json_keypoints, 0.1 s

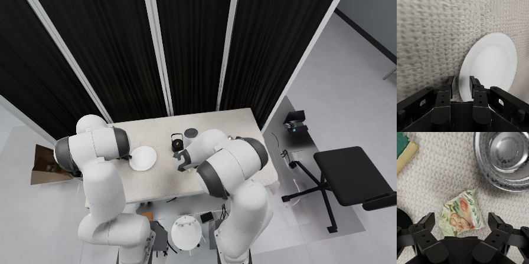R 407 -39 49, 0 -1 -100, -92 -39 0, 85. L 445 380 29, 4 -53 -84, 5 -84 54, 26. Camera -81 -47 1133, 55 -3 -84, -2 -100 2
{"right": {"points": [407.1, -38.6, 169.3, 455.3, -19.0, 49.2, 358.8, -59.6, 49.4]}, "left": {"points": [440.6, 443.9, 130.8, 446.0, 360.4, 41.7, 443.6, 399.2, 17.1]}}

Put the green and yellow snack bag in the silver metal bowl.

{"right": {"points": [408.1, -40.1, 164.1, 456.5, -20.5, 44.0, 359.9, -61.3, 44.2]}, "left": {"points": [437.7, 455.0, 137.1, 442.4, 371.6, 47.9, 440.2, 410.7, 23.3]}}
